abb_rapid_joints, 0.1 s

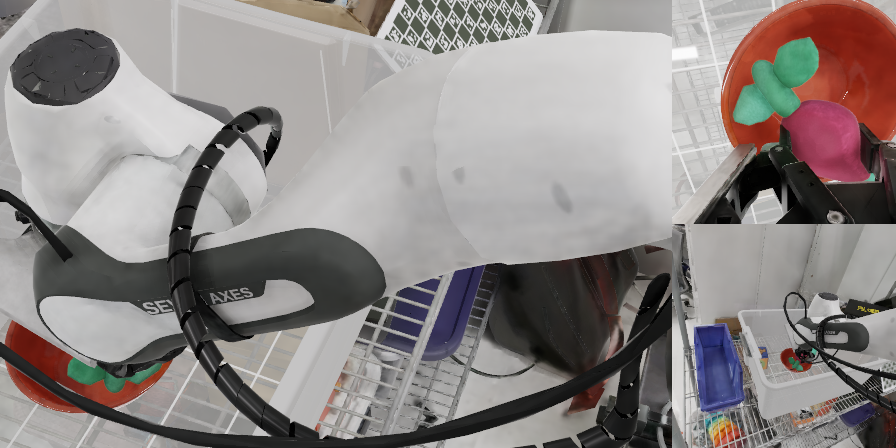R joints 7 66 -14 -60 9 134 92, 812 -31 81, 16 -9 -98, 98 -8 17, 52. Camera 407 385 845, 25 -59 -76, -92 -39 0
MoveAbsJ [7.4,65.8,-14.1,-60.3,9.4,134.0,91.8], vmax, fine, tool0;
g_MoveTo 51.7;

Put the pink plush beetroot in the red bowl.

MoveAbsJ [7.4,67.9,-13.6,-59.0,9.0,137.5,89.7], vmax, fine, tool0;
g_MoveTo 13.3;
